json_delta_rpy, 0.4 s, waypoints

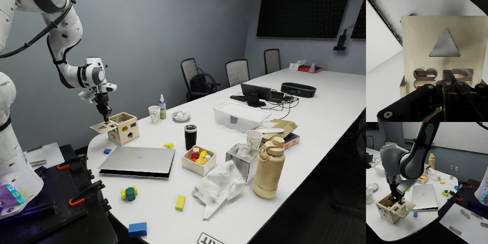R 412 404 169, 0 -1 -100, -20 98 -1, 0. Camera 128 -653 639, 56 70 -44, 77 -63 -1

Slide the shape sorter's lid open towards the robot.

{"arm": {"position": {"x": 68.2, "y": 14.4, "z": -11.2}, "rotation": {"roll": 0.1, "pitch": 0.0, "yaw": 0.0}, "grip": 0.01}}
